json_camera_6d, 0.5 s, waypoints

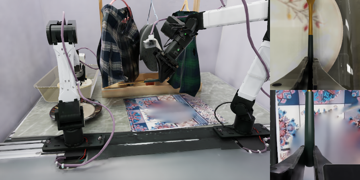R 105 -52 762, -64 75 19, -18 -38 91, 13. L -315 -57 1104, -7 8 99, 100 -4 8, 7. Camera 439, 0 -92 -39
{"right": {"position": [0.105, -0.052, 0.762], "rotation": [-0.748, -0.548, -0.374, -0.175, -0.380, 0.908], "gripper": 0.013}, "left": {"position": [-0.315, -0.057, 1.104], "rotation": [-0.047, -0.996, 0.073, 0.996, -0.041, 0.077], "gripper": 0.007}}

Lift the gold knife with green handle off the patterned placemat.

{"right": {"position": [0.106, -0.050, 0.762], "rotation": [-0.751, -0.548, -0.369, -0.172, -0.376, 0.910], "gripper": 0.000}, "left": {"position": [-0.317, -0.059, 1.123], "rotation": [-0.047, -0.996, 0.079, 0.996, -0.041, 0.075], "gripper": 0.028}}
